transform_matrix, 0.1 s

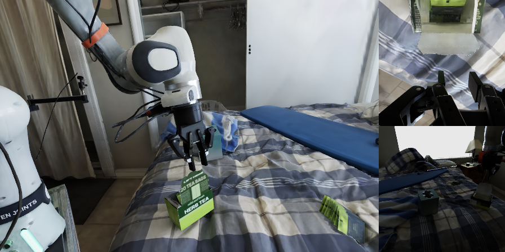R 403 -171 290, 0 -22 -98, 100 -5 1, 35. Camera 125 -553 576, 53 77 -35, 81 -59 -8
matrix: 0.049 0.999 0.000 0.403 0.975 -0.048 -0.217 -0.171 -0.217 0.011 -0.976 0.290; gripper: 0.035

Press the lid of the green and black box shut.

matrix: 0.026 1.000 -0.013 0.401 0.976 -0.029 -0.214 -0.168 -0.215 -0.007 -0.977 0.257; gripper: 0.036
